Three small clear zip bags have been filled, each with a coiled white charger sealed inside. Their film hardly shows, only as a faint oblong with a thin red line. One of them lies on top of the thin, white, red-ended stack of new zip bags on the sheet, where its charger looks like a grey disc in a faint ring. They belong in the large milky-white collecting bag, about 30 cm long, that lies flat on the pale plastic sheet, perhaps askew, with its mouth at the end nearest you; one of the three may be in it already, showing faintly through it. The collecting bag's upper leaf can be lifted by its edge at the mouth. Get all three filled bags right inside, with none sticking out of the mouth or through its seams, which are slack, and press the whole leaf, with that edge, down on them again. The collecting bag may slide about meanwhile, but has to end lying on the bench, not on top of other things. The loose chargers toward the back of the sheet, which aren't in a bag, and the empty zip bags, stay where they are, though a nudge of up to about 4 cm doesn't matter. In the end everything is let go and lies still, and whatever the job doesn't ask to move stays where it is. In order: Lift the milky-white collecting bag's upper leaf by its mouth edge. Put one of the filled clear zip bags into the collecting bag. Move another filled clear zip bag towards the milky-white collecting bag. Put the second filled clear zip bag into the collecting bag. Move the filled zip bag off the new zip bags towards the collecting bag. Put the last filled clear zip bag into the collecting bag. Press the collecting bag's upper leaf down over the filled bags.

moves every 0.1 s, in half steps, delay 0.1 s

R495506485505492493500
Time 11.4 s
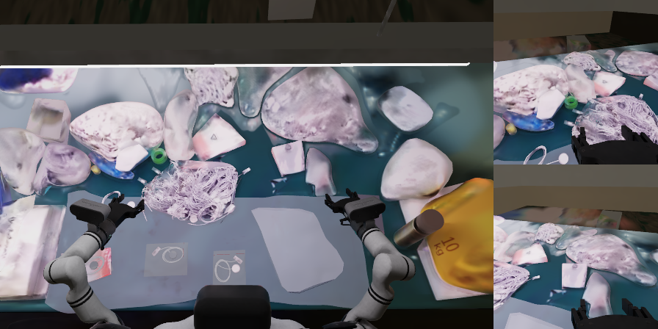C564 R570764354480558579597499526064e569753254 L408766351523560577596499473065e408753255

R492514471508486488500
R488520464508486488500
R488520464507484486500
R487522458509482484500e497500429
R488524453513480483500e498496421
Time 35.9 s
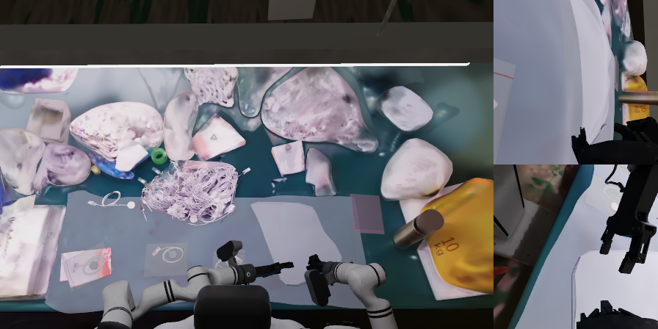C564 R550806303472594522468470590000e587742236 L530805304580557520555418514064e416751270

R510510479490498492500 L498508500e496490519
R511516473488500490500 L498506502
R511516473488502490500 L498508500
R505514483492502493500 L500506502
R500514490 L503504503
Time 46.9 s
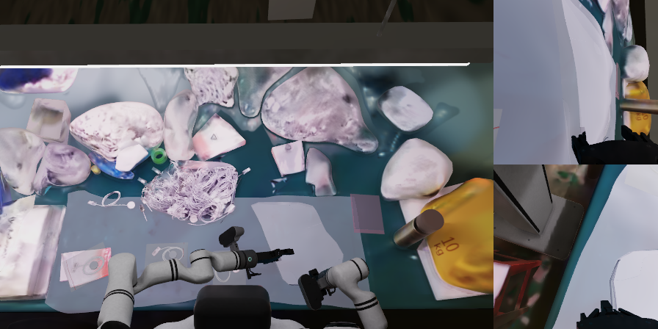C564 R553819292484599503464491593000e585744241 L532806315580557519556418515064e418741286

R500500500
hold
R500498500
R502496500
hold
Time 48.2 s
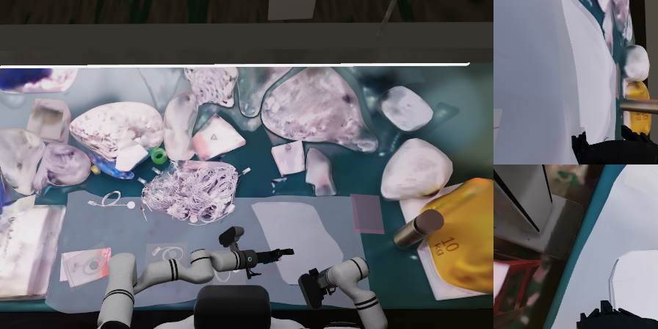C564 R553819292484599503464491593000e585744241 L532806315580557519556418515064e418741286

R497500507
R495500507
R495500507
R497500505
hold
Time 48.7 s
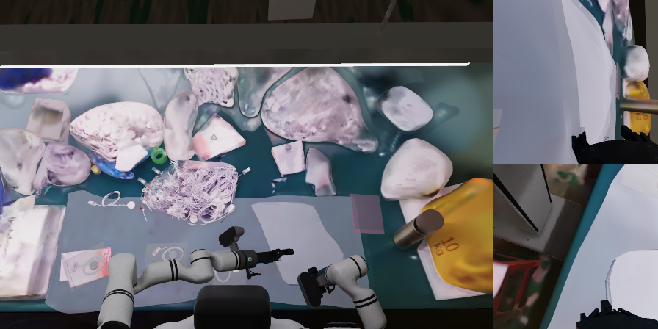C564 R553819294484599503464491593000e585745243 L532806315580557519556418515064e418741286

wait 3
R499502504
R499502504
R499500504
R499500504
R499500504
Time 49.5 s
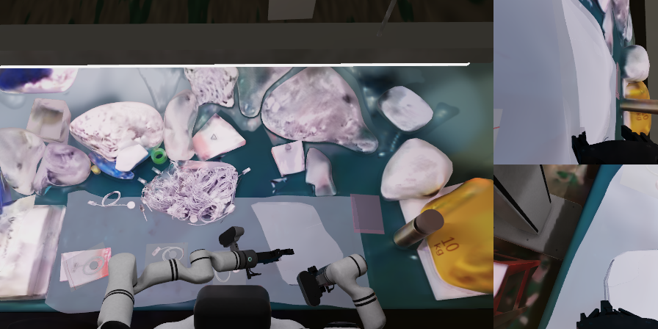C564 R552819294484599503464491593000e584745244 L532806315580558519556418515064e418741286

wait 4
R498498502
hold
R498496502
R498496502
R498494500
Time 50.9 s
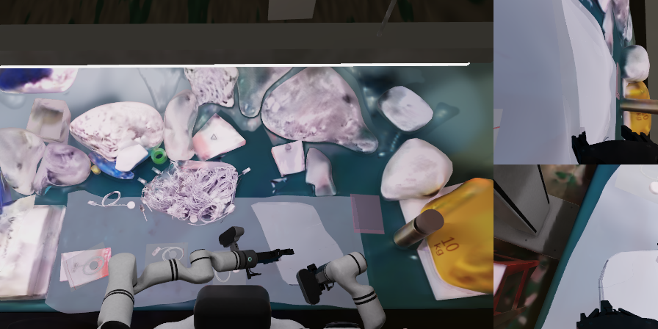C564 R552817296484599504464490593000e585745245 L532806315580558519556418515064e418741286

R502494498
R502498498
R503500495
R503500495
R503500495
R501500496
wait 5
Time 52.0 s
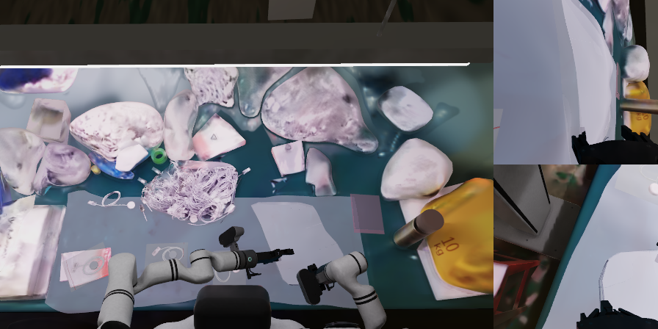C564 R552816295484599504464491593000e585744246 L532806315580558519556418515064e418741286

R503502495493500497500 L500498500
R504504491487500495500
R502502498491500496500
R499502496491500498500
R502504491489500496500
R499502496491500498500
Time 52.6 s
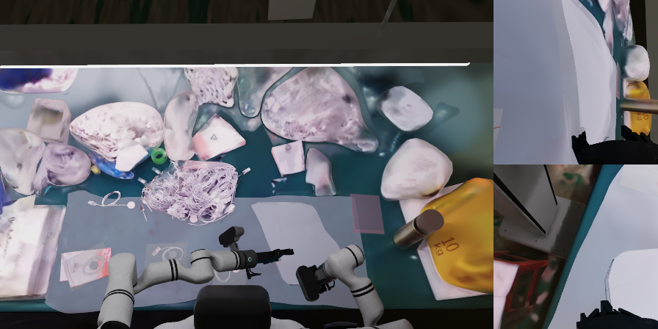C564 R553817293488599495464501593000e585744250 L532806315579558519556418515064e418741286

R496502501
R497502503
R498504502
R498506502
R498506502
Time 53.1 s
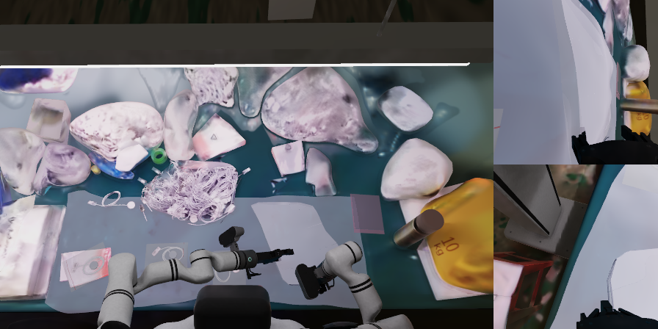C564 R553817293488599492464504593000e584744253 L532806315579558519556418514064e418741286

R498504502
R498504502
R498504502
R498504502
hold
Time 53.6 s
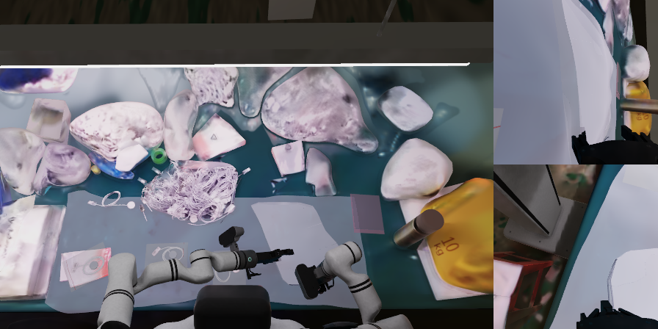C564 R553818293488599492464504593000e584745252 L532806315579558519556418515064e418741286

R498504500
R498504500
R500504500
R500504502
R500504502 Le500492508
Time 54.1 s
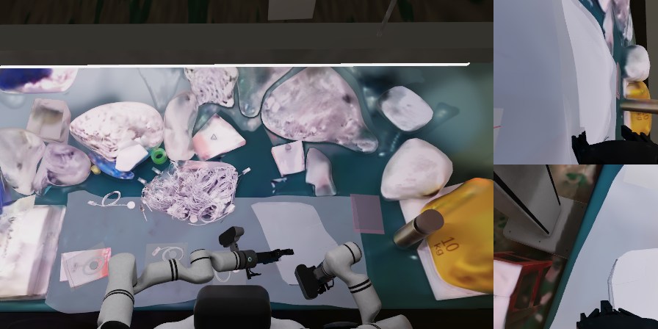C564 R553819293488599492464503593000e584745252 L532806315579558519556418515064e418741286

R498504502 Le498492509
R498504500
hold
R500500500
hold
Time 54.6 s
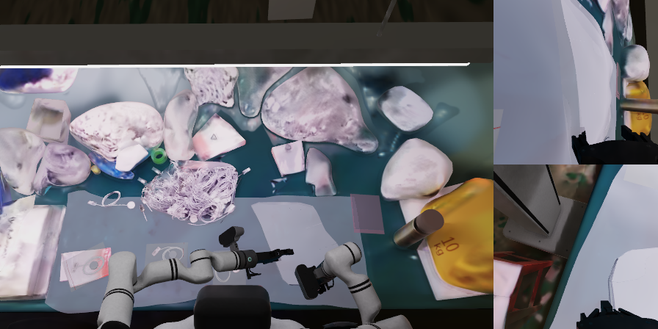C564 R553819293488599492464503593000e584745252 L531806315579558519556418514064e418741287

hold
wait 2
R498500502
hold
R499500504
R497500505
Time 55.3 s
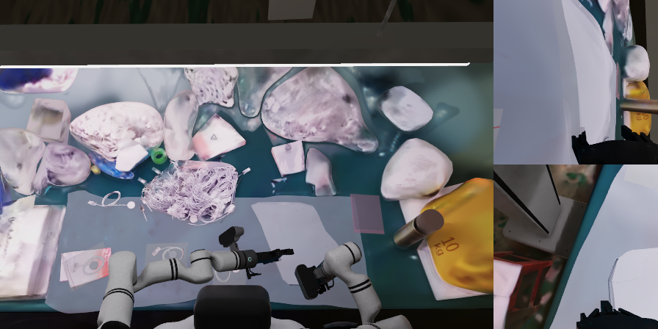C564 R553819293488599492464504593000e584745252 L532806315579558519556418515064e418740287

R497500507
R497500507
R496500509
R496500509
R496500509
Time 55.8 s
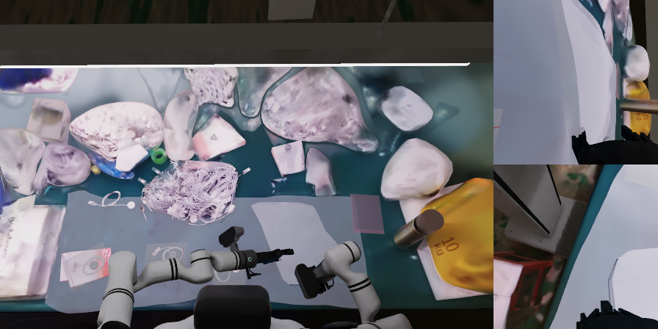C564 R553819293489599491464504593000e583745253 L532806315579558519556418515064e418740287

R496500509
R496500509
R496500509
R496500509
R496500509
R496500509
R498498509
R497498507 L500502500
R497498507
R497498507
R497498507
R497498507
hold
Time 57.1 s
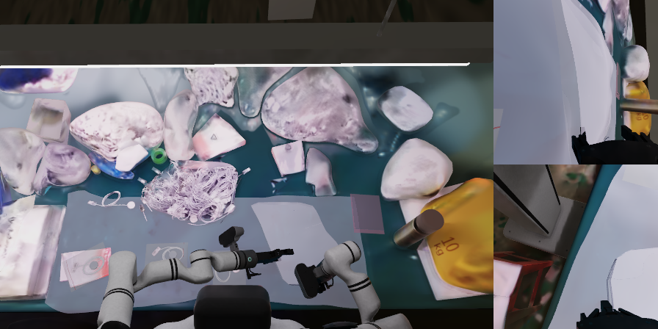C564 R553819293488599492464504593000e583745253 L532806315580558519556418515064e418740287

hold
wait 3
R498498502
R498496502
R498494502
R500494500
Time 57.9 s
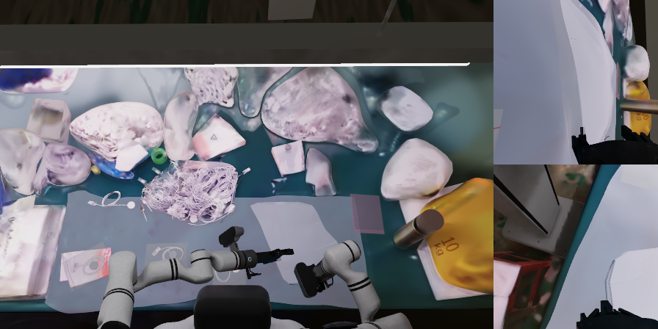C564 R553819294488599492464503593000e583745253 L532806315580558519556418515064e418740287

R503494497
R505494497
R505494497
R503492495
R503492495
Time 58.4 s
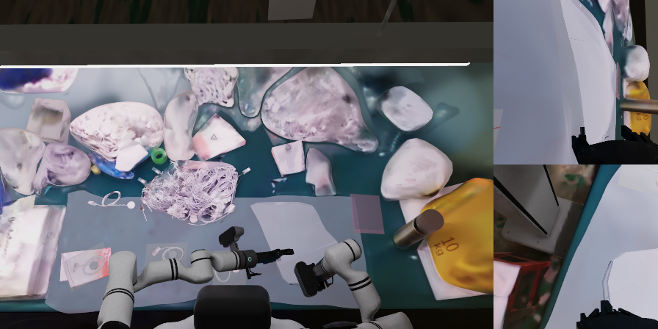C564 R552817294488599492464503593000e584745254 L532806315580558519556418515064e418740287

R505496497
R505500497
R505500495
R503502495
R503502495
R503502497
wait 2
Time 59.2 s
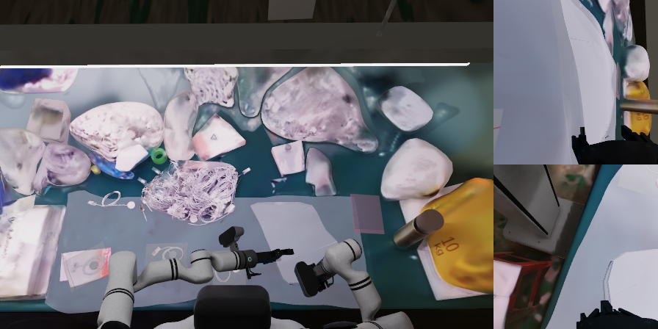C564 R553816294488599492464503593000e584744254 L532806315579558519556418515064e418740287

hold
R502496500
R500494500
R498492502
R497492503
R498490502
R498490502
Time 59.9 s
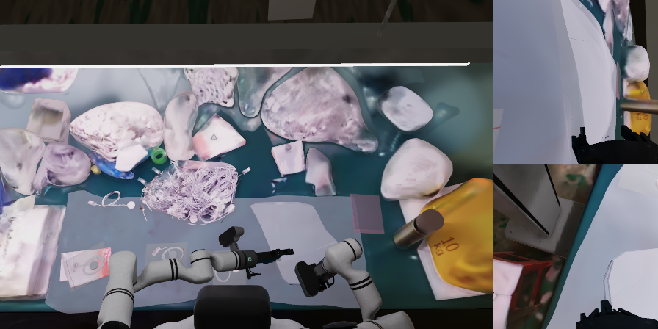C564 R553815294488599492464504593000e584744254 L532806315579558519556418515064e418740287

R498494502
hold
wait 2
R499506496507500503500
R502514489511500504500
R505522487509502502500
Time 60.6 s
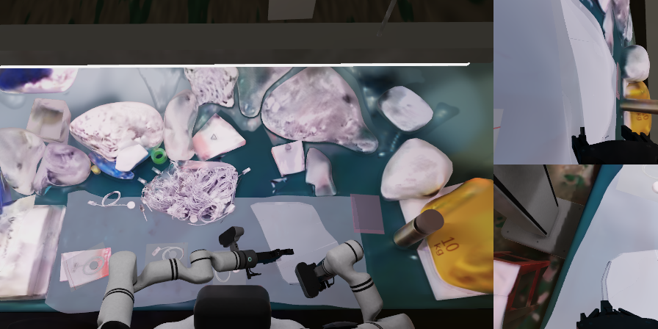C564 R553815294487599495464500593000e584744253 L532806315579558519556418515064e418740287

R505522493505502503500
R500518498
R500514498
R497508503
R497504505
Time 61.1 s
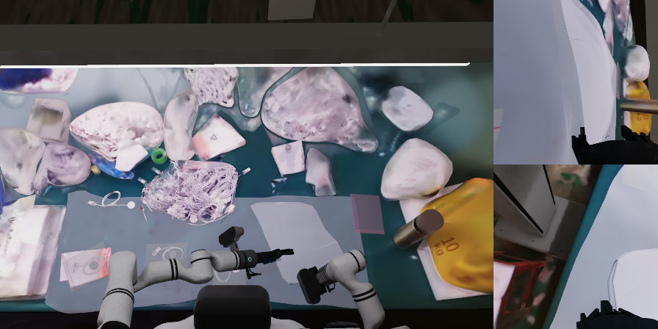C564 R553819293486599498465497593000e584745247 L532806315579558519556418515064e418740287

R495502507
R497500505
R497498505504500501500
R497496505509500502500
R498494502513500505500
